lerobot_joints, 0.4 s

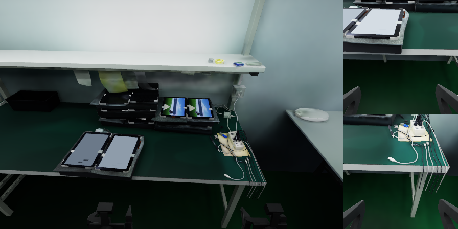R joints 30 -3 -3 125 -4 -26 1, 453 -247 90, 94 0 -35, 0 -100 -1, 89. L joints -31 4 2 -126 4 26 -1, 450 247 100, 94 1 -34, 0 -100 -2, 89. Torso joints -326. Base. Head 0 36. Camera 155 59 719, 82 -1 -58, 0 -100 1
{"right_j1.pos": 29.8, "right_j2.pos": -2.7, "right_j3.pos": -3.1, "right_j4.pos": 124.7, "right_j5.pos": -3.8, "right_j6.pos": -25.5, "right_j7.pos": 1.1, "right_grip.pos": 99, "left_j1.pos": -30.5, "left_j2.pos": 4.4, "left_j3.pos": 2.3, "left_j4.pos": -126.1, "left_j5.pos": 3.7, "left_j6.pos": 25.7, "left_j7.pos": -0.5, "left_grip.pos": 99, "t1.pos": -325.6, "forward.pos": 0.0, "left.pos": 0.0, "turn_left.pos": 0.0, "pan.pos": 0.0, "tilt.pos": 35.5}

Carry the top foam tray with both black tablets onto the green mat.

{"right_j1.pos": 29.8, "right_j2.pos": -2.7, "right_j3.pos": -3.1, "right_j4.pos": 125.0, "right_j5.pos": -3.8, "right_j6.pos": -25.6, "right_j7.pos": 1.1, "right_grip.pos": 99, "left_j1.pos": -30.5, "left_j2.pos": 4.4, "left_j3.pos": 2.3, "left_j4.pos": -126.4, "left_j5.pos": 3.7, "left_j6.pos": 25.8, "left_j7.pos": -0.5, "left_grip.pos": 99, "t1.pos": -304.4, "forward.pos": 0.0, "left.pos": 0.0, "turn_left.pos": 0.0, "pan.pos": 0.0, "tilt.pos": 35.5}
